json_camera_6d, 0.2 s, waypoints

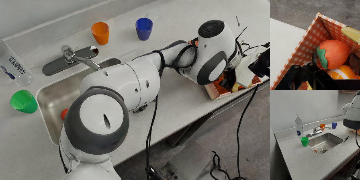R 403 -35 815, 58 39 72, -56 83 0, 64. Camera 769, 0 -44 -90
{"arm": {"position": [0.403, -0.035, 0.815], "rotation": [0.595, 0.402, -0.696, -0.559, 0.829, 0.002], "gripper": 0.064}}

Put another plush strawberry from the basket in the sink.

{"arm": {"position": [0.403, -0.039, 0.819], "rotation": [0.604, 0.396, -0.691, -0.548, 0.836, 0.000], "gripper": 0.064}}
